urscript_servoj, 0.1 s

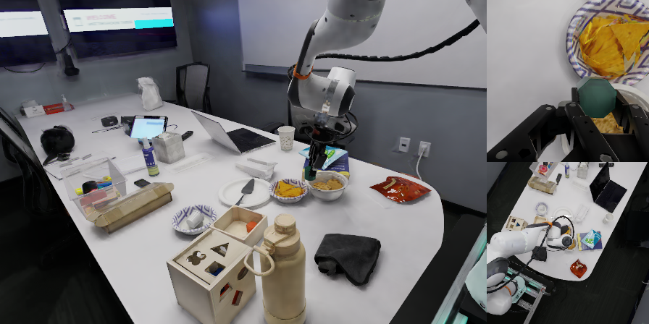R joints 8 35 -28 -119 58 144 67, 555 -179 130, 18 21 -96, 73 -68 -1, 38. Camera 30 534 592, 71 -56 -43, -65 -75 -9
servoj([0.1332, 0.6193, -0.4928, -2.0775, 1.0169, 2.5097, 1.1645])
rq_move(146)

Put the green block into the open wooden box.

servoj([0.2240, 0.5581, -0.4871, -2.1470, 0.9883, 2.5671, 1.2180])
rq_move(254)
